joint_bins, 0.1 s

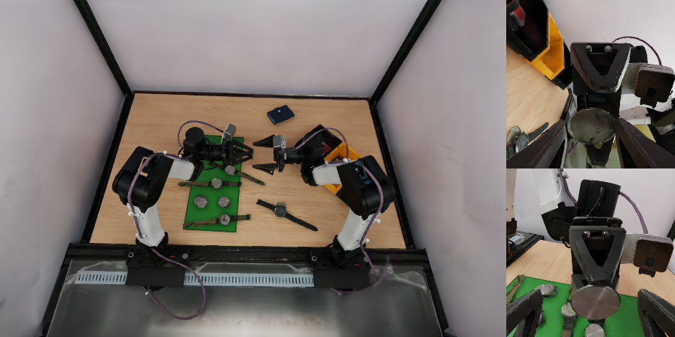R joints 23 103 41 62 -68 -11, 294 -12 200, -1 100 0, 98 1 21, 75. L joints -22 104 43 61 67 -80, 303 11 194, 0 -100 -1, -18 -1 98, 39. Camera -203 19 972, 50 -2 -87, 1 -100 3

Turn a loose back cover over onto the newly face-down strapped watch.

128 128 128 128 128 128 209 128 128 128 128 128 128 89
